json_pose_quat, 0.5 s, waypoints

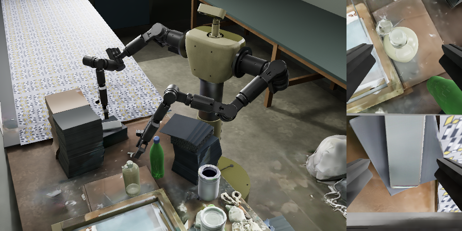R 448 -442 176, 0 0 -100, -53 -85 0, 76. L 624 22 254, 37 -31 -88, -74 -67 -8, 75. Camera 1502 1047 1385, -61 -55 -56, -67 74 0
{"right": {"position": [0.448, -0.442, 0.176], "rotation": [0.001, 0.961, -0.278, -0.002], "gripper": 0.076}, "left": {"position": [0.624, 0.022, 0.254], "rotation": [0.067, 0.880, -0.404, 0.240], "gripper": 0.075}}

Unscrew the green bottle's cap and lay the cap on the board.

{"right": {"position": [0.446, -0.441, 0.172], "rotation": [0.001, 0.960, -0.280, -0.002], "gripper": 0.078}, "left": {"position": [0.558, 0.032, 0.292], "rotation": [0.031, 0.733, -0.659, 0.167], "gripper": 0.078}}
